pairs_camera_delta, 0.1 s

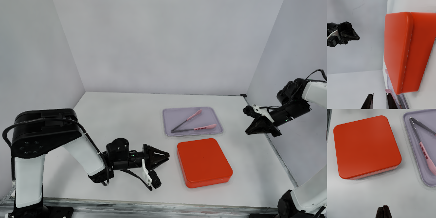R 337 89 640, -65 54 53, 10 -63 77, 0. L 8 186 632, 97 -2 26, -15 77 62, 16. Camera 655, 1 -76 -64

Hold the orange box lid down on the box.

done
